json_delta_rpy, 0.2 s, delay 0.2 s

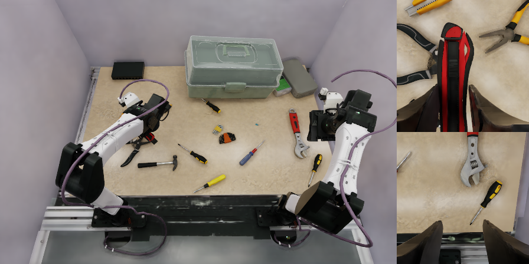R 236 -411 217, 47 -1 -88, -1 -100 1, 48. L 322 236 131, 49 48 -73, 71 -70 1, 36. Camera -161 15 972, 48 -1 -88, -1 -100 0

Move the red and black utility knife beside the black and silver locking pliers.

{"right": {"grip": 0.54}, "left": {"position": {"x": -10.4, "y": 26.3, "z": -7.7}, "rotation": {"roll": 0.0, "pitch": -0.1, "yaw": -1.9}, "grip": 0.00}}
